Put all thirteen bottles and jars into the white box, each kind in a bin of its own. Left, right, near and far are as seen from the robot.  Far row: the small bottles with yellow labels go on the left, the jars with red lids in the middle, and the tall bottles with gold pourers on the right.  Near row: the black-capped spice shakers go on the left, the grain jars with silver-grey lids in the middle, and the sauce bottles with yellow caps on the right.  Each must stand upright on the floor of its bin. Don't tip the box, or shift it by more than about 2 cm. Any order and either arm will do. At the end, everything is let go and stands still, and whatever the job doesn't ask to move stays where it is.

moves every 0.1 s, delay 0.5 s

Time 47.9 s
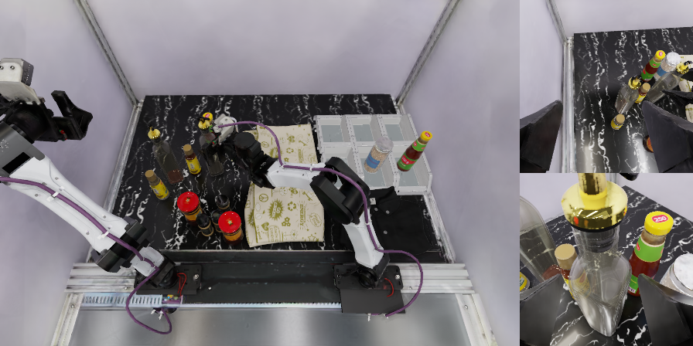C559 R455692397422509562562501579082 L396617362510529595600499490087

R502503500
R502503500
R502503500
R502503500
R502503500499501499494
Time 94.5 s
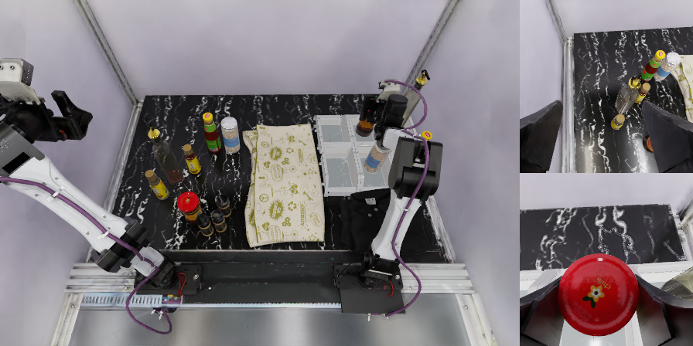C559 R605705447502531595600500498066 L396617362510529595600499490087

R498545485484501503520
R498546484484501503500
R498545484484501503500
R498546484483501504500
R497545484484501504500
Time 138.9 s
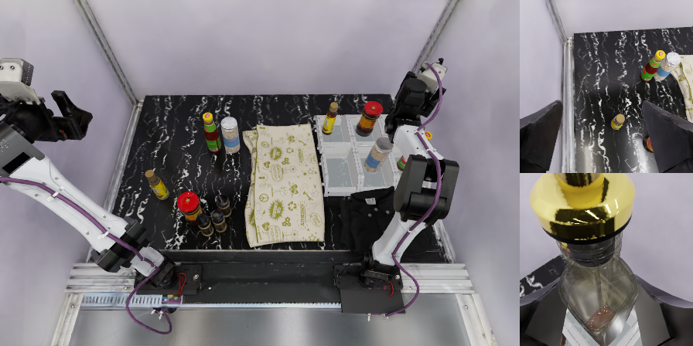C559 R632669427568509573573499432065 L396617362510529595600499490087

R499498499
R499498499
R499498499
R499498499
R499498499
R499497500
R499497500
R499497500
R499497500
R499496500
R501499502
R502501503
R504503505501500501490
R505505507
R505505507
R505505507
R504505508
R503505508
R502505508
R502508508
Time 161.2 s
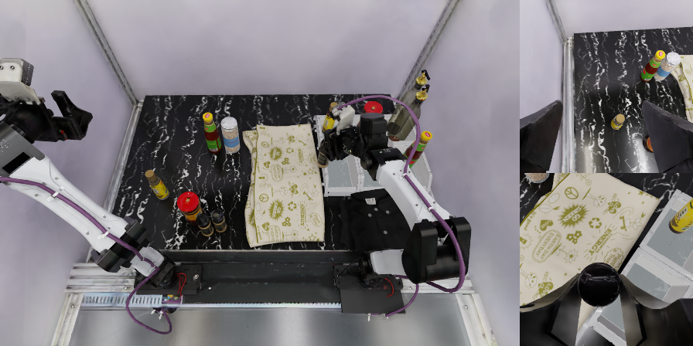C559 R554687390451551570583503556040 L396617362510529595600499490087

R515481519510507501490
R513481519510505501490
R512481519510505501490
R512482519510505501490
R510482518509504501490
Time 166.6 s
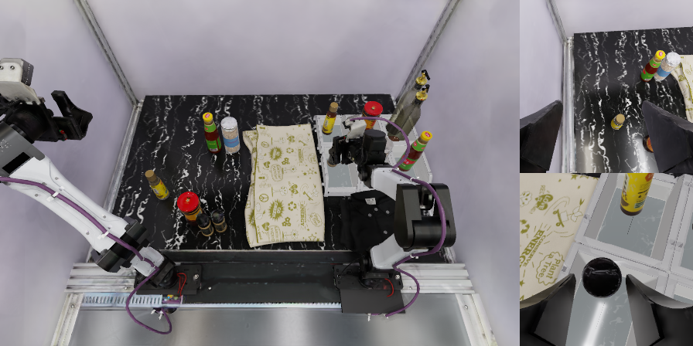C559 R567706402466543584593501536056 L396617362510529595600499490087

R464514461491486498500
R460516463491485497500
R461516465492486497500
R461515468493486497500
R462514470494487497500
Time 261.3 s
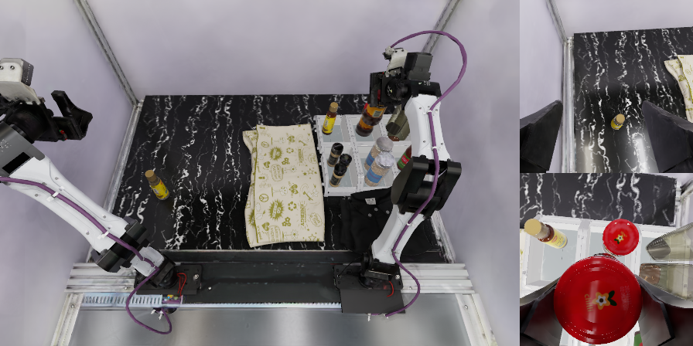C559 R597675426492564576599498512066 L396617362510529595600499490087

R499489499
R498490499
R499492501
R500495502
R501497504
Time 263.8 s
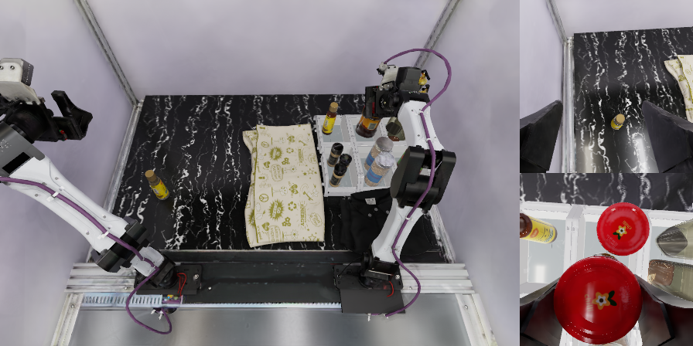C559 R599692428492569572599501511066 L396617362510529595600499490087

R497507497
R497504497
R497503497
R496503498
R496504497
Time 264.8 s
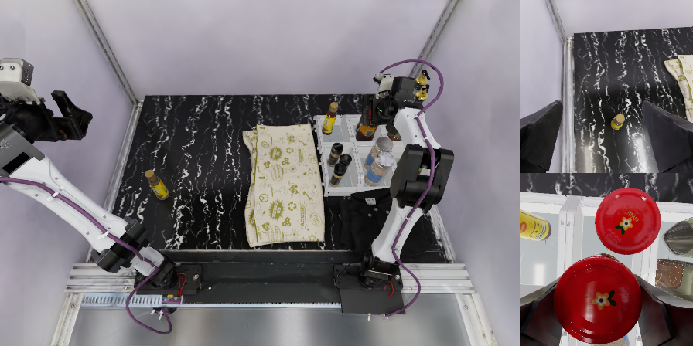C559 R599700428492570571599501511066 L396617362510529595600499490087

R496502499
R495504498
R496506497
R496507497
R496507498
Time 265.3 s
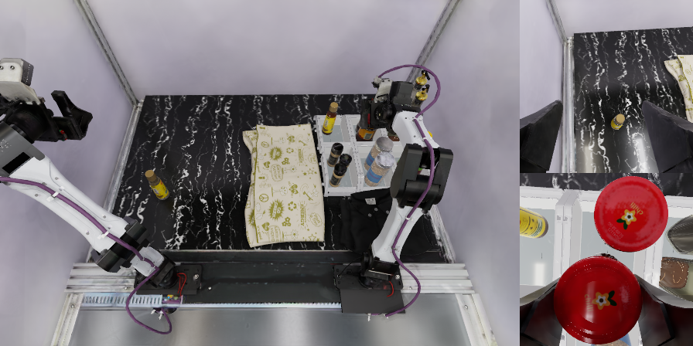C559 R599703427492570571599501510066 L396617362510529595600499490087

R496507498
R496507499
R496508499
R496507498
R496505498
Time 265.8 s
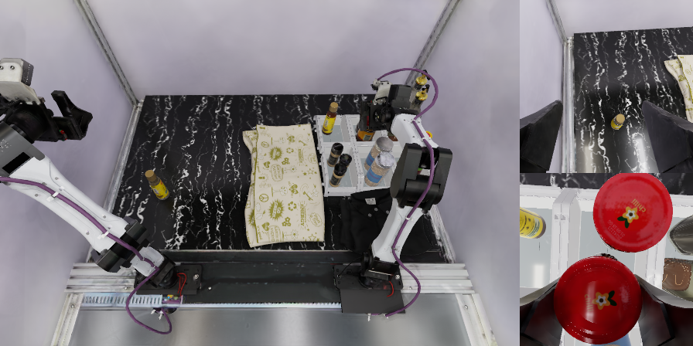C559 R599706427492570571599501510066 L396617362510529595600499490087

R496504498
R496503498
R496504498
R496504497
R496504497
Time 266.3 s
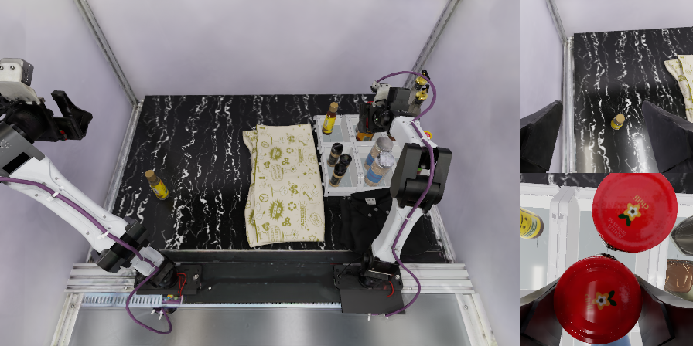C559 R599708427492569572599500510066 L396617362510529595600499490087

R498502497
hold
R498497500
R499497500
R499503498499500500490
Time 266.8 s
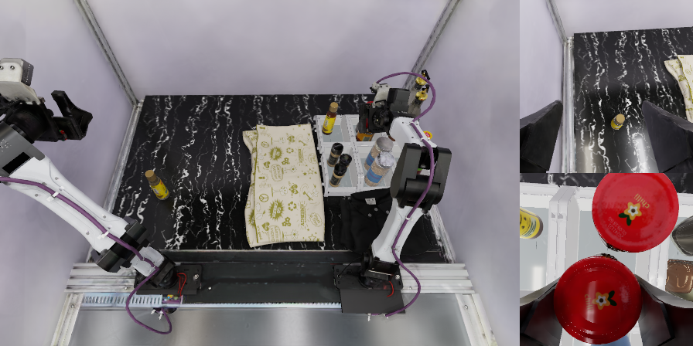C559 R599709427492569572599500510066 L396617362510529595600499490087

R500509496497500500490
R499519490493500501490
R498527483489500502490
R498526484489500502516
R498525485489500502516
R498525485489500502515
R498526484489500502500
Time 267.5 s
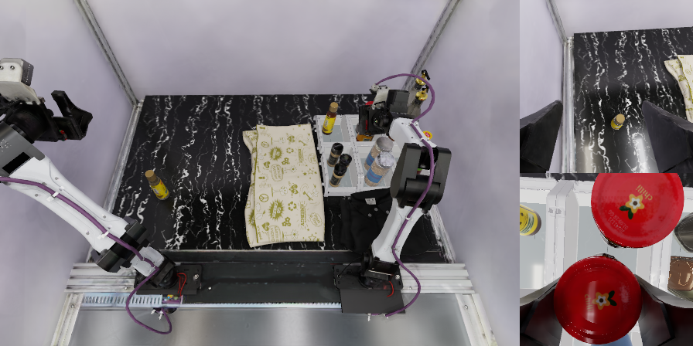C559 R599710426493570571600500510066 L396617362510529595600499490087

R498526483489500502500
R498526483489500502500
R498526483489500502500
R498514485491500501500
R499502487493500501500
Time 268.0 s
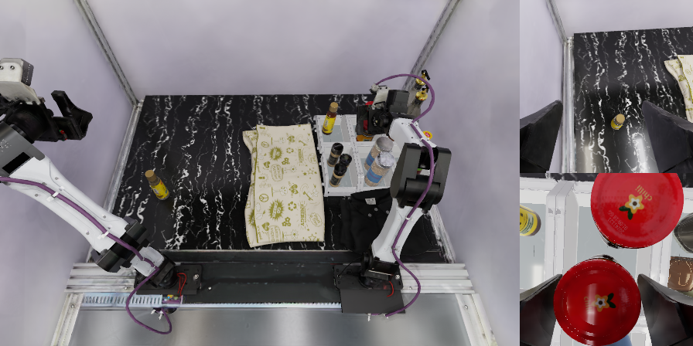C559 R599710426493570571600500510081 L396617362510529595600499490087

R500485489498499500500
R501468491502499500500
R502452490505498499500
R502441488507498499500
R502439484507497499500
R503442480505496500500
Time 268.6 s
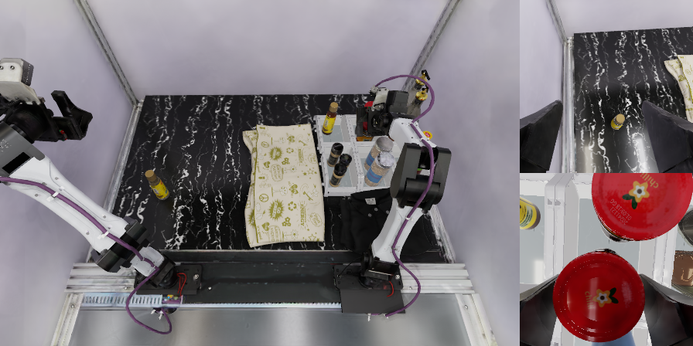C559 R598712424492573568600502510081 L396617362510529595600499490087

R501449475504494500500
R498453472503493500500
R489457471503491501500
R481460471504490501500
R473466472504489501500
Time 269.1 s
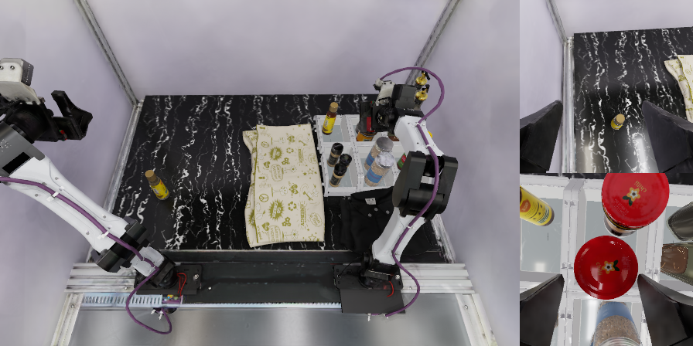C559 R597696419492569572599500511081 L396617362510529595600499490087

R466473473504489501500
R458486474503489502500
R450497474501488502500
R450502477501488502500
R452501481502490503500
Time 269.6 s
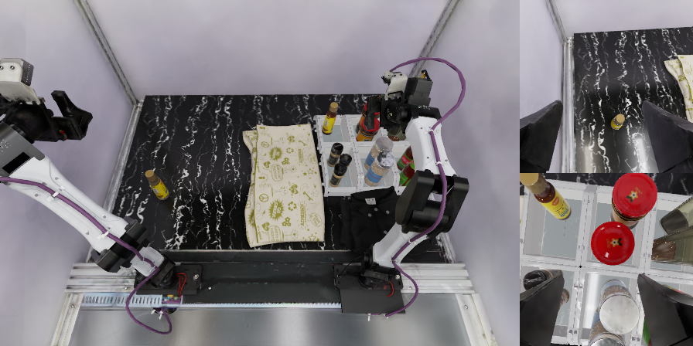C559 R595679411487564576599500517081 L396617362510529595600499490087

R454500484504491503500
R455498486505492503500
R456498487505493503494
R457498488506494503494
R458499489506495502495
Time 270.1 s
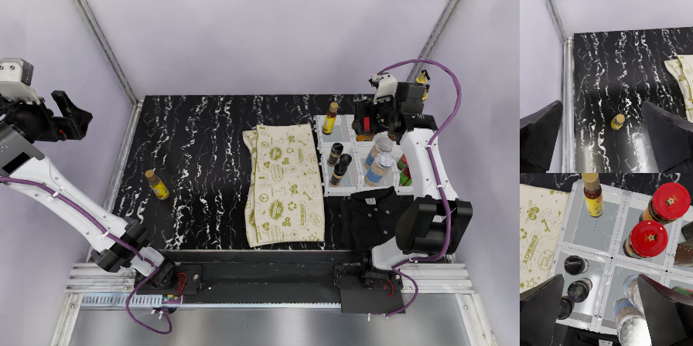C559 R578675401476560576595499530081 L396617362510529595600499490087

R458499489506495502495
R459498491506496502495
R460498492506496503500
R460498491506496503500
R460498491506496503500
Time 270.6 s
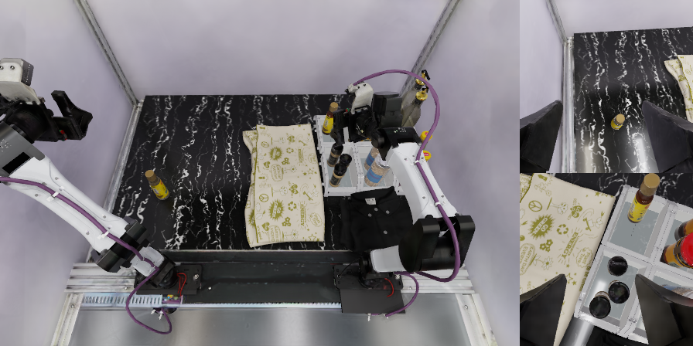C559 R559675394464555575590501543076 L396617362510529595600499490087

R459498491506496503500
R459497491506496504492
R459497491506496504492
R460497492506496504494
R459497492506496504495
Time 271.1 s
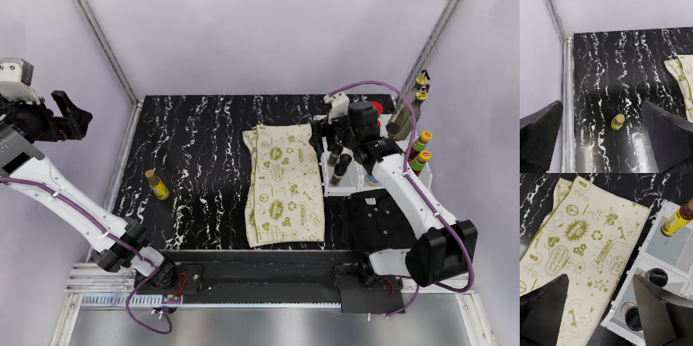C559 R542675388455550574585501552071 L396617362510529595600499490087

R459497492506496504500
R458500493506496504500
R458503493505496504500
R457506494504496503500
R457507494504496503500
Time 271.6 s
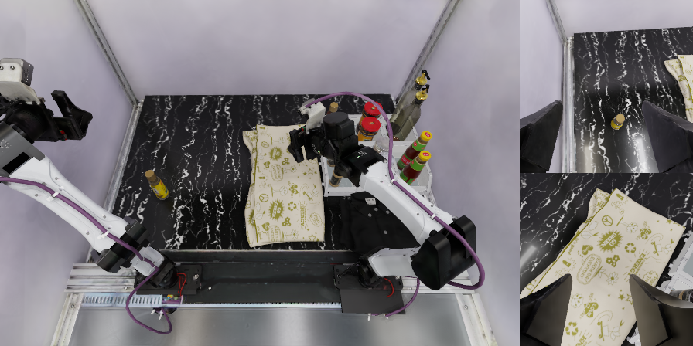C559 R524674382445544571579501561063 L396617362510529595600499490087

R456506494504496503494
R455503494504496504494
R455502494504496504500
R455500494505496505500
R454495495505496506500
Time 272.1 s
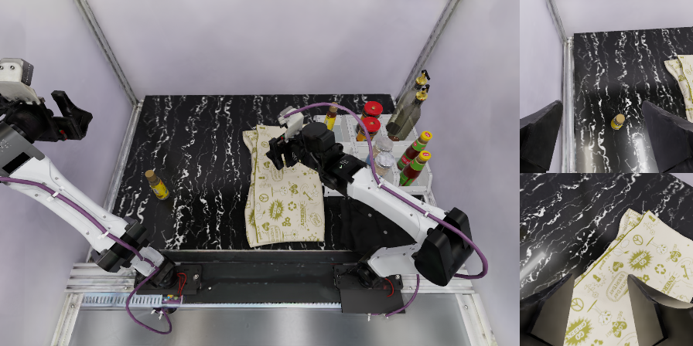C559 R507673376435537567572500569059 L396617362510529595600499490087

R452490495506496507500
R451486496506496508500
R449484495507496508500
R450484495506496508500
R450486495506496508500
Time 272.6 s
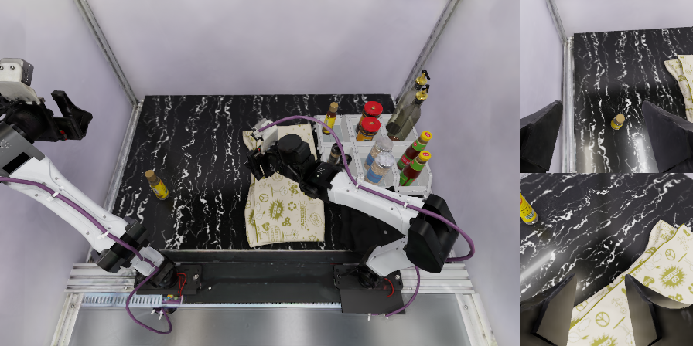C559 R490677369428534561565500576054 L396617362510529595600499490087

R450488495505496508500
R450489495505496508500
R449492495505496508500
R449494495505495508500
R450496496505495508500
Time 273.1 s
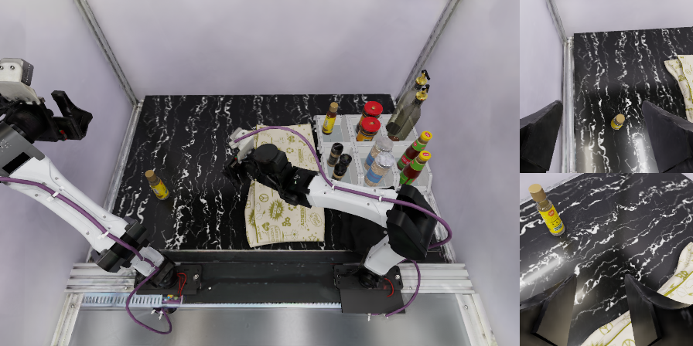C559 R473677364421528555557500582054 L396617362510529595600499490087

R451501498505495508500
R451504499505495508500
R452509501505495508500
R453513502505494507500
R456517505504494507500
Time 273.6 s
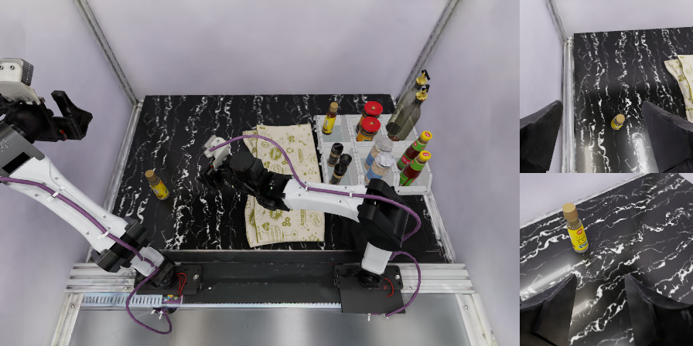C559 R455678360415521549550500587054 L396617362510529595600499490087

R459518506504494507500
R463517507504495507500
R470511505504496506500
R475507504504496505500
R478503503504497505500
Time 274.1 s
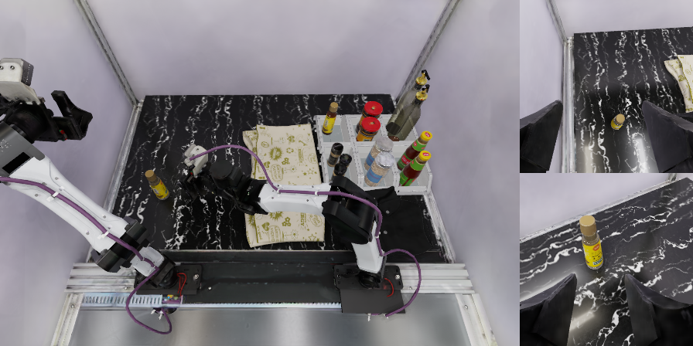C559 R441685360412517545546501589054 L396617362510529595600499490087

R479501504504497505500
R482502503504497504500
R484505502503497503500
R486505502503497502500
R486503503503498502500
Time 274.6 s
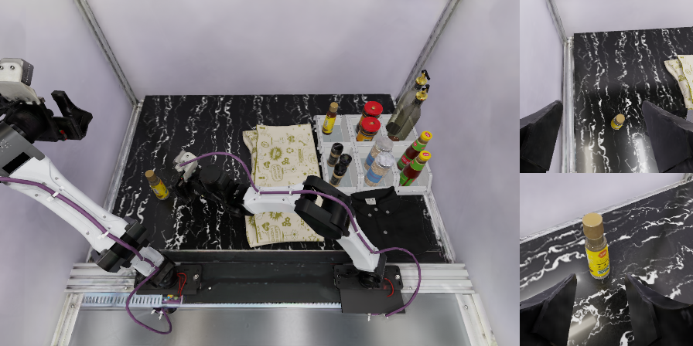C559 R431695362410513542543502590054 L396617362510529595600499490087

R487503503503498502500
R488503503503498502500
R488504503503498501500
R490503502503498501500
R491501502503499501500
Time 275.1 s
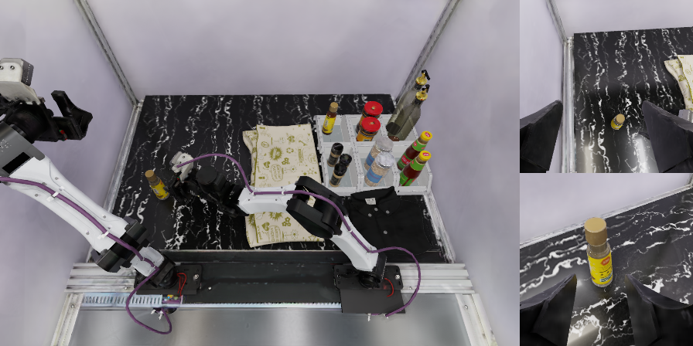C559 R427697363409511541541502591054 L396617362510529595600499490087

R493501501503499501500
R494500501503499501500
R494500502503499501500
R494500501503499501500
R494501501
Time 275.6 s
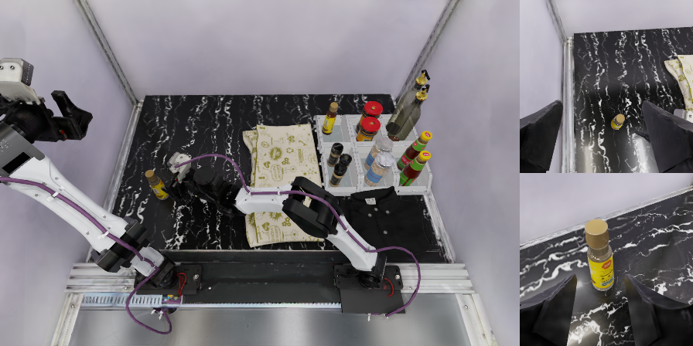C559 R425699363409511540541502591054 L396617362510529595600499490087

R496501500
R498499499
R499497499
R499497499
R499498499
hold
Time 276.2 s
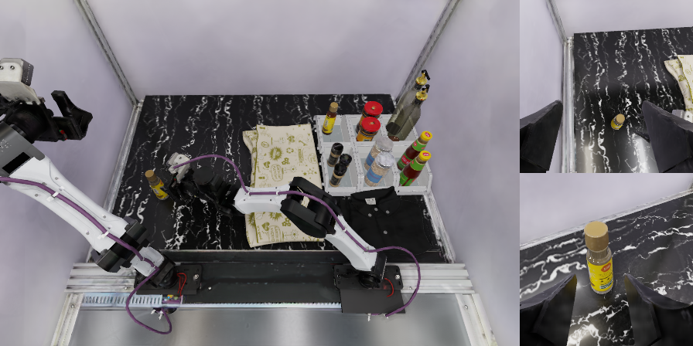C559 R424699364409510540540500591054 L396617362510529595600499490087

hold
hold
hold
hold
R496506502498500498500
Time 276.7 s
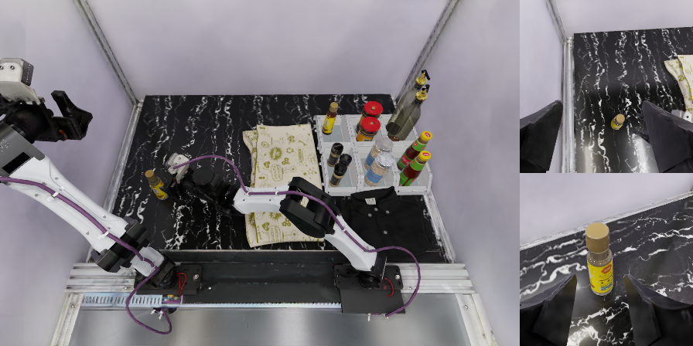C559 R424699364409509540540500592054 L396617362510529595600499490087

R491512504497500496500
R478515509497500495500
R469522512497500493500
R466527513496500492500
R473530510496500491500
R480530508496500491500
R488526505496500491500
R492521504496500493500
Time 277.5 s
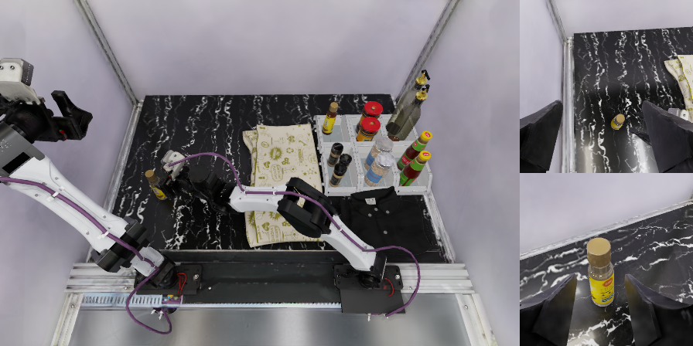C559 R417696367408506540540500592054 L396617362510529595600499490087

R496511502498500496500
R497500501500500500500
R499500500500500501494
R500502500500500500494
R500504500499500500495
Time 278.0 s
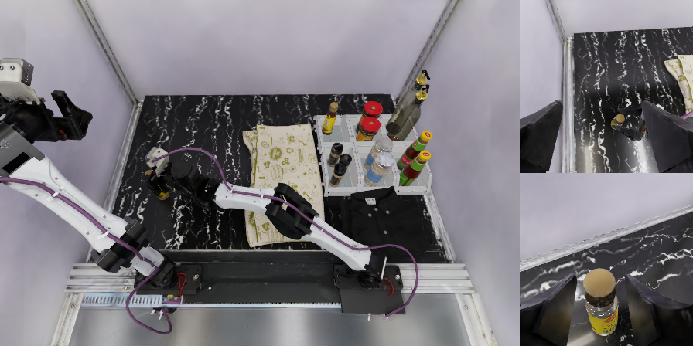C559 R407700371409509539540500592054 L396617362510529595600499490087

R500505500
R500505500
R500505500
R500504500500500499494
R500504500500500499494
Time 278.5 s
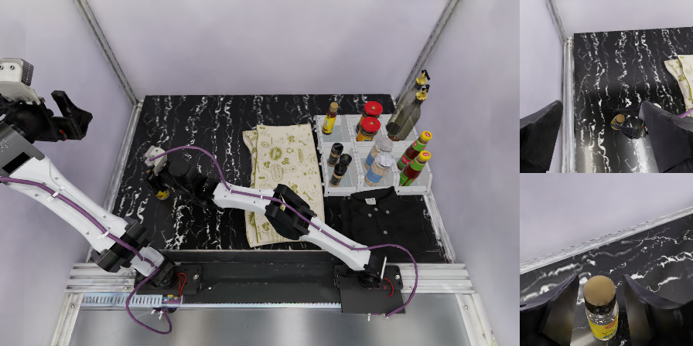C559 R406699371408508539540500592048 L396617362510529595600499490087

R500504500
R500503500
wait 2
R500500500500500500460
R500500500500500500460
R500500500500500500471
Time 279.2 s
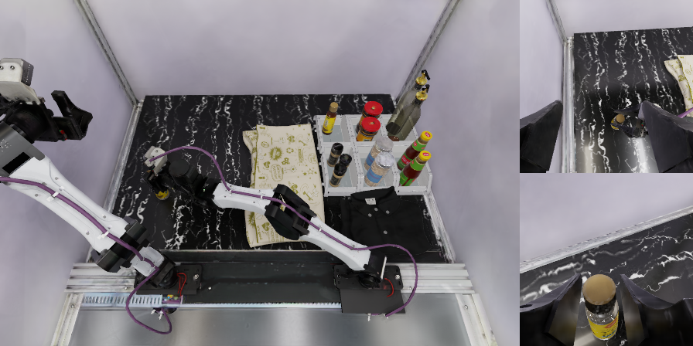C559 R406700371408509539539500592042 L396617362510529595600499490087

R500500500500500500473
R500500500500500500473
R501500500500500500473
R500484500501500504490
R500469500503500507490
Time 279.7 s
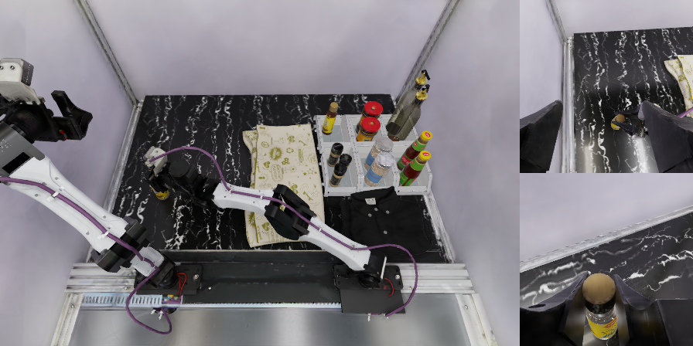C559 R406700371408509539539500592028 L396617362510529595600499490087

R500459500503500507490
R499449501503500508490
R511437496502500506490
R523426491501500504490
R523432490501500504490
R518429493502500506490
R509429497504500510490
R506444498504500509490
R505454499503500508490
R505454499503500508490
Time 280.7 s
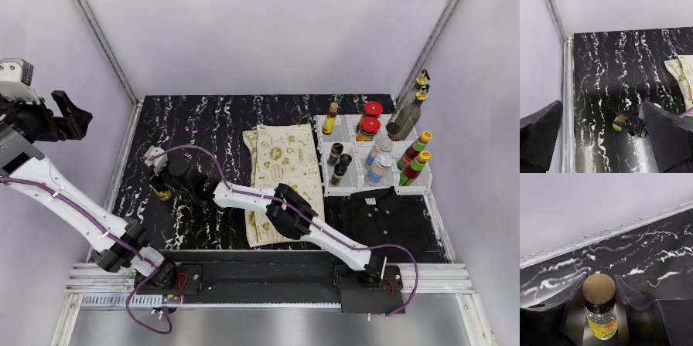C559 R410700369409515539539500592028 L396617362510529595600499490087

R505455499503500508490
R505457499503501508490
R504464499503501507490
R502478500502501505490
R500494501
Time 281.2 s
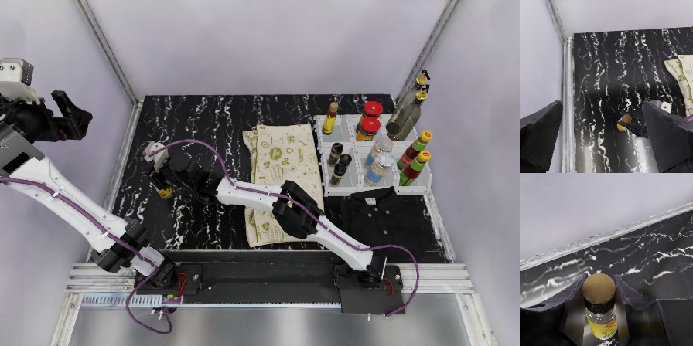C559 R411693369409513539539500592028 L396617362510529595600499490087

R499510502
R498517502499500497490
R498516502499500497490
R498514501
R498513502
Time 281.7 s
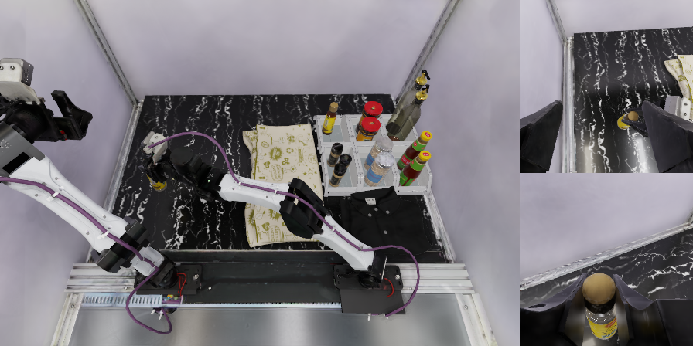C559 R412677368408503539539500592028 L396617362510529595600499490087

R498513502
R498513501
R498513501
R498512501
R499508501
R500503500
R500497500
R501494500
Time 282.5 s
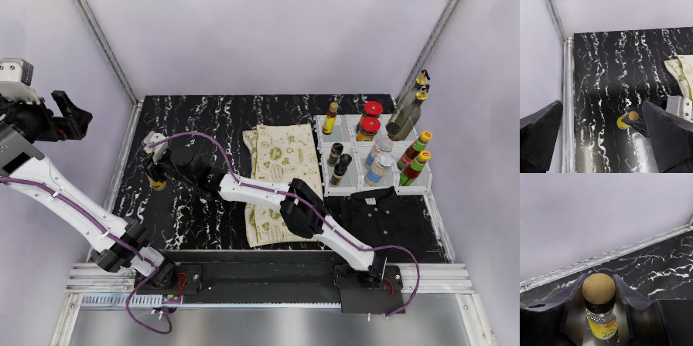C559 R412679368408504539539500592028 L396617362510529595600499490087

R501494500
R507493502500501501490
R514493504500502501490
R526492509500505500490
R538486511500506500490
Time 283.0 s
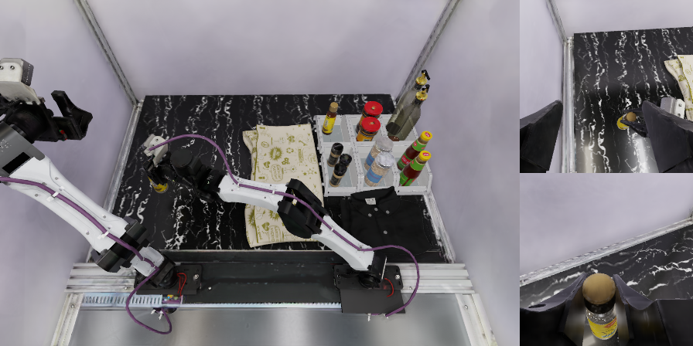C559 R411683368408506539539500592028 L396617362510529595600499490087

R547466518501509503490
R552447525503511507490
R539438524505510510490
R539443524505510510490
R540456521504510509490
R548472519502510505490
R553477522501511504490
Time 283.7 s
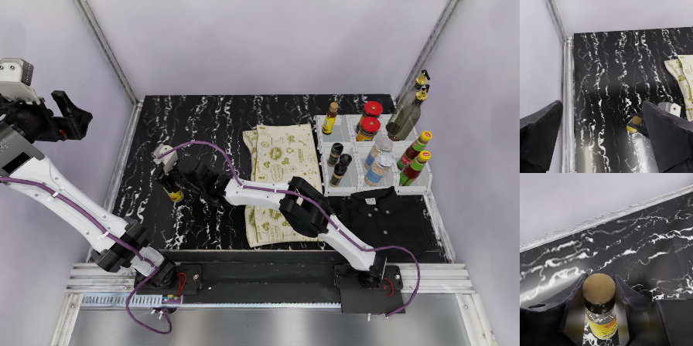C559 R422694369411519541542500591028 L396617362510529595600499490087

R554472525502512505490
R554466526503512507490
R553463524504512508490
R553464522504511508490
R553467521504511507490
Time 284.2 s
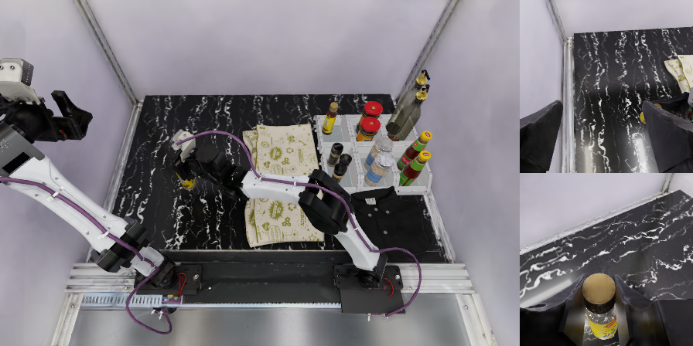C559 R435686375415516549550499587028 L396617362510529595600499490087

R552471520503511506490
R553473521503511506490
R553475520503511505490
R553477520503511505490
R553478519503511505490
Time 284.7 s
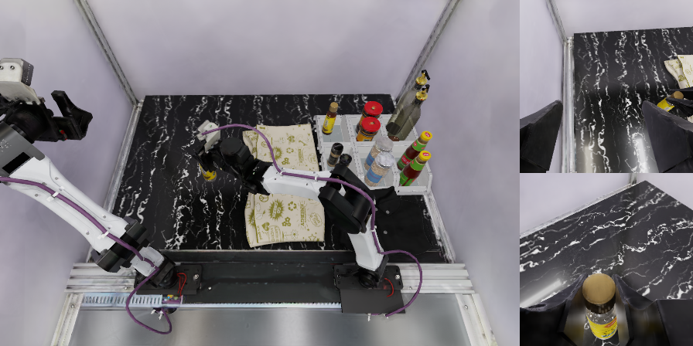C559 R453683383420515559559499581028 L396617362510529595600499490087

R553478519503511505490
R553479518503511505490
R553480518503511504490
R553481517502511504490
R552482517502510504490
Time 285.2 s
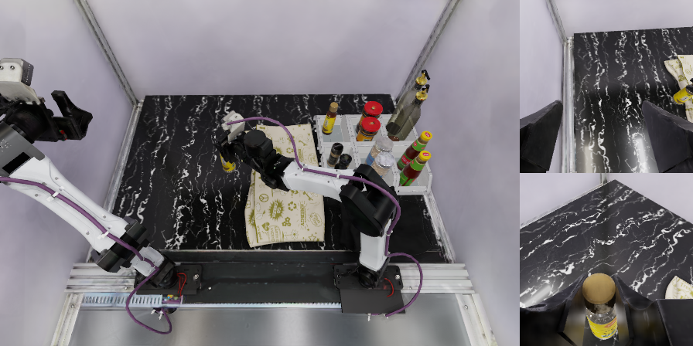C559 R469680389427514566567499574028 L396617362510529595600499490087

R552484516502510504490
R552487515502509503490
R551489514501509502490
R550489513501508502490
R549489512501508502490
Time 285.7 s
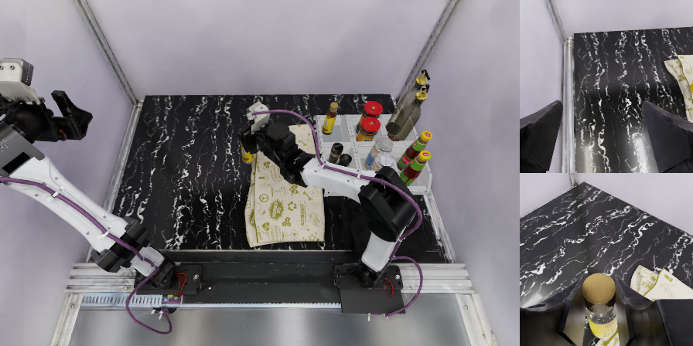C559 R488675397436512576576499565028 L396617362510529595600499490087

R549492511500507502490
R549495510500507501490
R549497510499507501490
R548498509499507500490
R547498509499507500490
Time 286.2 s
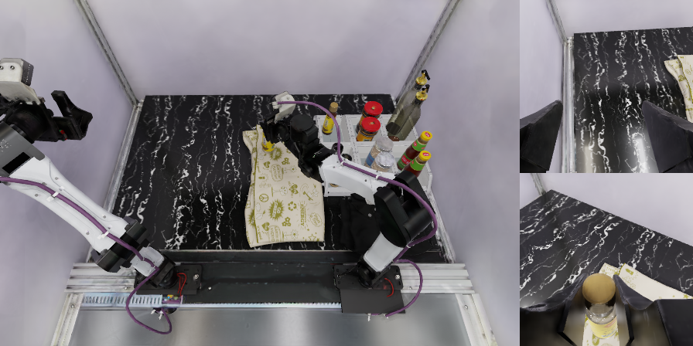C559 R507672405446510584584499554028 L396617362510529595600499490087

R547497509499506500490
R547498509499506500490
R547499509499506500490
R547499509499507500490
R545498509500506500490
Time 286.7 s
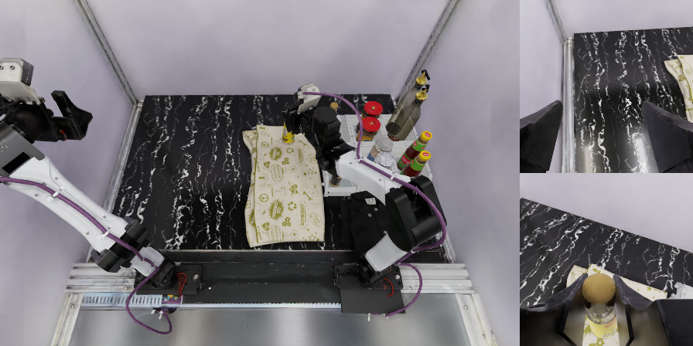C559 R525669412456509589590500544028 L396617362510529595600499490087

R545499509500506500490
R546499510501506500490
R545500511501506500490
R543504512501506500490
R538507512501505500490
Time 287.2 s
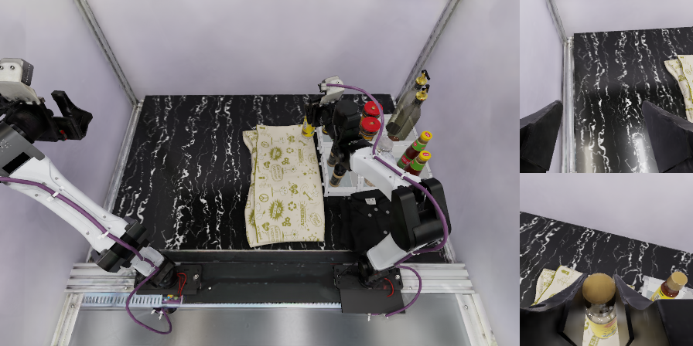C559 R543669419466510594594500534028 L396617362510529595600499490087

R528508511501504500490
R523510510501503500490
R519508509
R518506508502502500490
R517504507502502499490
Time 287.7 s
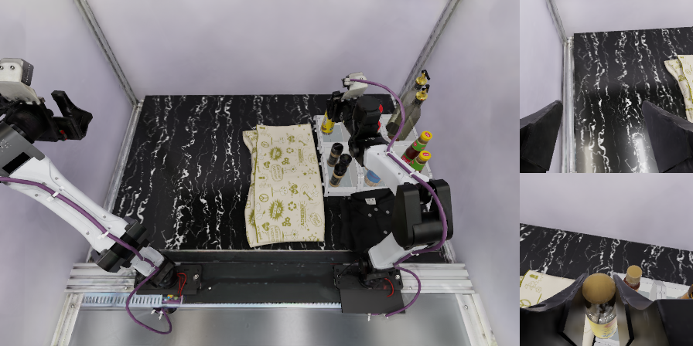C559 R560669423476510597597501524028 L396617362510529595600499490087

R514504506502502499490
R512504505
R512503506
R512503505502501500490
R512504505
